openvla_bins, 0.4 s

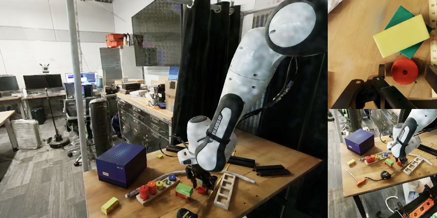R 166 353 743, 13 92 37, 76 15 -63, 55. Camera 551, -3 -97 -26

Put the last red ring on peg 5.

128 128 128 127 128 128 65
